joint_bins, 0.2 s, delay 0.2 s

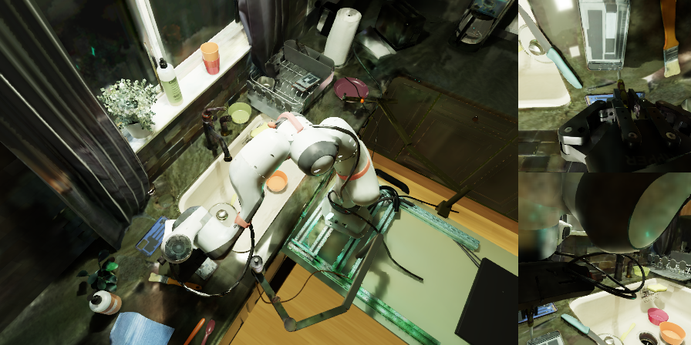R joints 42 31 23 -99 -46 129 91, 589 -392 97, -3 -41 -91, 100 -2 -2, 19. Camera 652 64 1182, -41 -32 -85, -62 79 0

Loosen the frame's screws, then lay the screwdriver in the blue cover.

128 128 128 128 128 128 128 0
